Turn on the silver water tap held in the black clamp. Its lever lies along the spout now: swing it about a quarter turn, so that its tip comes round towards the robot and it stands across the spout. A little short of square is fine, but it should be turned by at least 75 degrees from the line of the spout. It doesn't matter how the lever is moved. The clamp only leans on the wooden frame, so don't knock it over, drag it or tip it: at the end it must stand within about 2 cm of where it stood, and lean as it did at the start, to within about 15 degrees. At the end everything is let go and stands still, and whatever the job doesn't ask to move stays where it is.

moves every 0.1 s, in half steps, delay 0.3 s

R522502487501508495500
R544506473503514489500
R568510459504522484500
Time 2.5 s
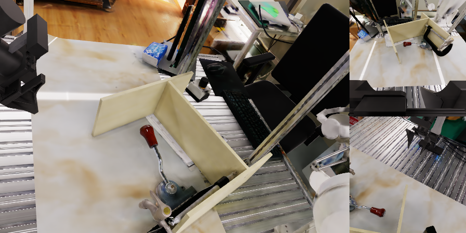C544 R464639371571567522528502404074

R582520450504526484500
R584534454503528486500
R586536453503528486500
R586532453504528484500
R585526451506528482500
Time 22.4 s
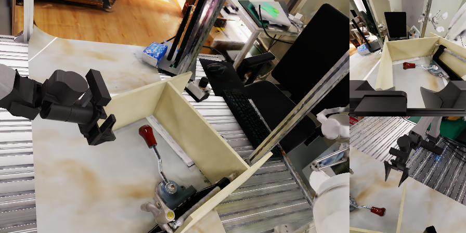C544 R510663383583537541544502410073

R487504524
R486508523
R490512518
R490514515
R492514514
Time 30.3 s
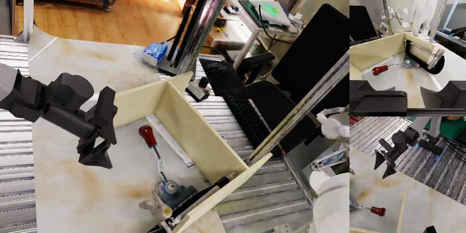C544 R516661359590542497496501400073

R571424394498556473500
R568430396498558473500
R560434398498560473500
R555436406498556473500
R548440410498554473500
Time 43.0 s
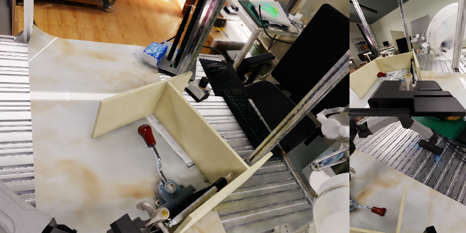C544 R540657319572503569566524429005

R489512513493510500495
R492512510494514501495
R492512507495516503495
R495512503498516504495
R497512499499516505495
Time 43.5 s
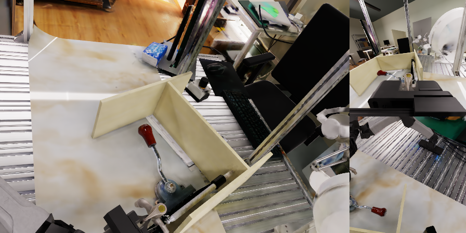C544 R539657321572503569568516429005

R500510496500516504495
R500510493501514506495
R500510493501514506495
R499510491501514506495
R499510491501512506495
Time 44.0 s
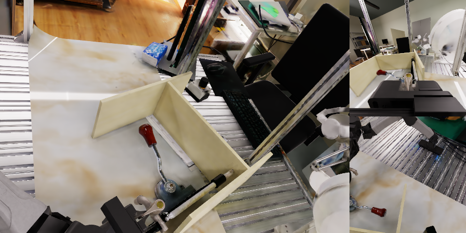C544 R538657323573503568567514427005

R499510491500508504495
R499510491500506504495
R499510494
R499510494
R499510494
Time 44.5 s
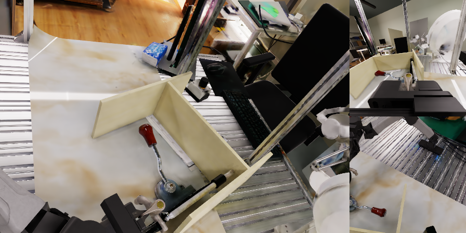C544 R538657323576504565563515424005

R499510494
R497510495
R497510495
R498508497
R496508498500504504495
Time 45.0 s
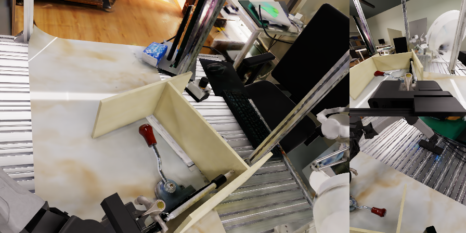C544 R538657323577504564563514423005

R495506499499506503495
R494506501499510503495
R496504500499510503495
R496504500498510501495
R498504497500510500495
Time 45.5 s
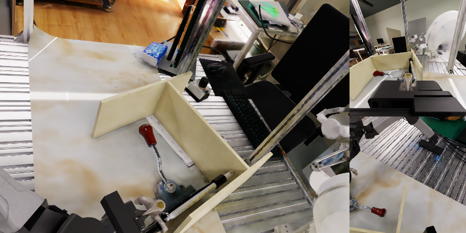C544 R538657323578505562561514422005

R498502497500510500495
R500502496500510500495
R500502496500510500495
R500502496500508500495
R501502495
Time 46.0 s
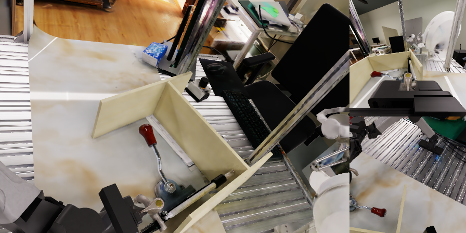C544 R537658324582507557556513418005

R501502495
R501502495
R500502496
R500502496
R500502496
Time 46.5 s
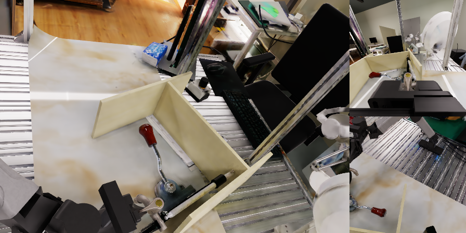C544 R537658325584508554553513416005

R500502496
R500502496
R500502496
R500502496
R500502496
R501502497
R501502497
R501498497
R501492497503498501495
R502488499
R504482500503496501495
R505478501
R507474500502494499495
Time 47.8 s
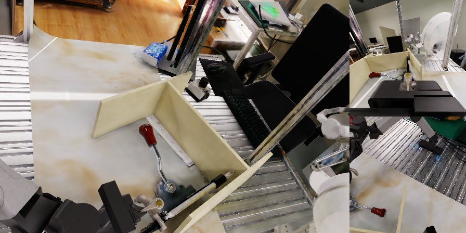C544 R537658325584507554553513416005

R505476501501494497495
R508474502500494496495
R508474502499494494495
R507474500499494494495
R507476500499494494495
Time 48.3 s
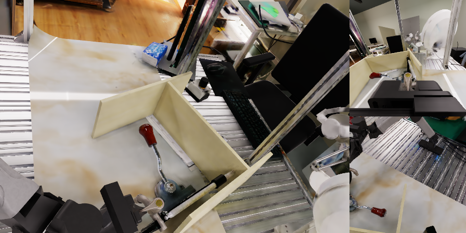C544 R537657325584509554552516416005

R507474500498494492495
R507476503498494492495
R505476504497494490495
R502476503497496490495
R504476502497496490495
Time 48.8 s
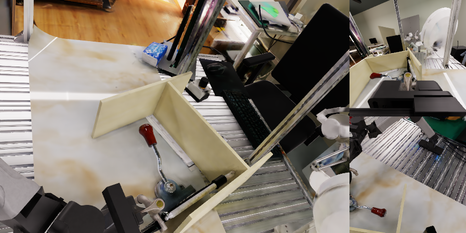C544 R537657324583510554552518417005

R504478502497498490495
R504478502497498490495
R503478501497498490495
R502478499497498490495
R502478499497498490495
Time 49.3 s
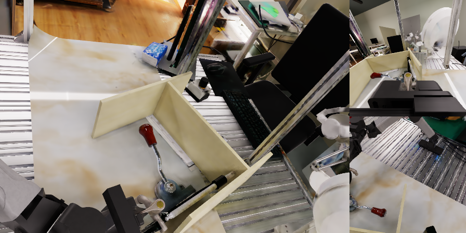C544 R537657324583509555553518417005

R503478501498498492495
R503480501498498492495
R503478501498500492495
R503480501498500492495
R503480498496500493495
R503480498496500493495
R503482498497500495495
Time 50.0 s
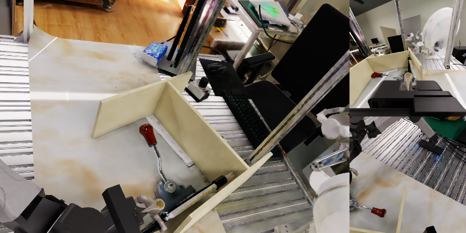C544 R537657324582509556554518418005

R503482498497500495495
R503482498497500495495
R503482498497500495495
R502482499497500495495
R502484499
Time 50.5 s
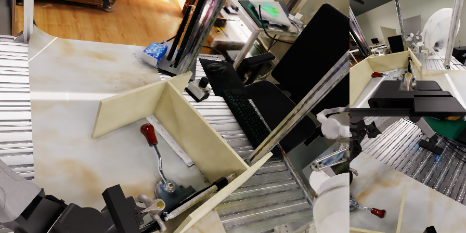C544 R537657324582509556554517418005

R502486499
R502486499
R502488499
R500490500
R500492500
R500492500
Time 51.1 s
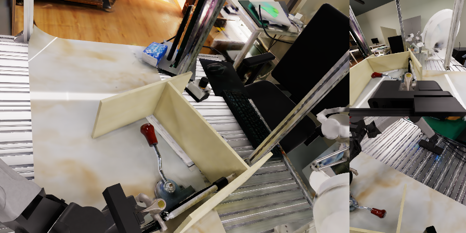C544 R538656324582508556555516418005

R499492498
R500492500
R500492500
R500494500
R500492500
R500494500
R500494500
R502492499502500499495
R504490500503498501495
R508488498505496501495
R510492497507492503495
R508506498509490506495
R506526494512488512495
R504546491515488517495
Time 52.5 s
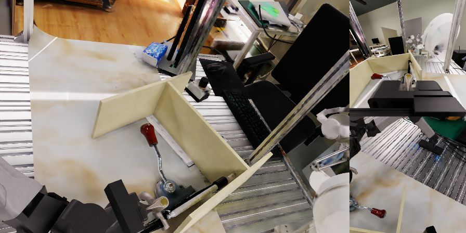C544 R539652324582506557556513418005

R503554486514488520495
R502556485514488520495
R501556486514490520495
R498558489514490520495
R498556492515490521495
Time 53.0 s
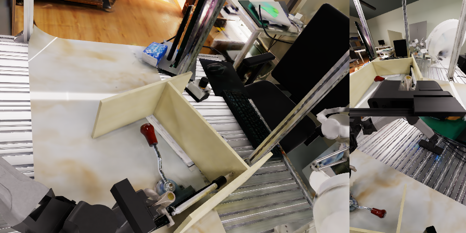C544 R542647324577502564563512423005

R497556495512492521495
R497556495512496521495
R495556496511500522495
R496556493511502522495
R496556493511502522495
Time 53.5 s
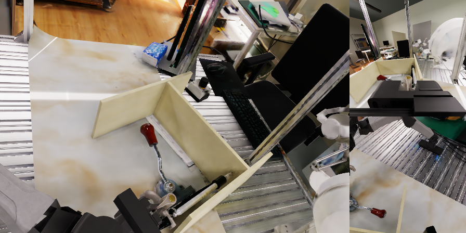C544 R542647323573501569568513428005

R496556493511502522495
R497554495510502520495
R497548499509500518495
R500540507507500515495
R500528512505500509495
R504516521503498505495
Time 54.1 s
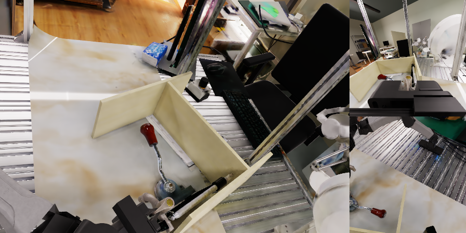C544 R541649320573502568567517428005

R505512523
R505510523
R504510521
R503510517
R502510511
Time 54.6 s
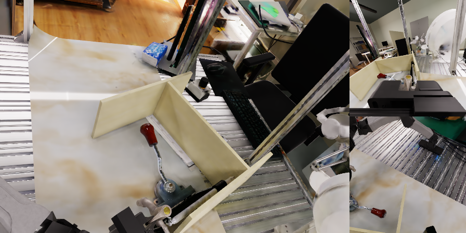C544 R541652319574503567565522427005

R498510501
R499508494
R498508489
R498502489
R498500489
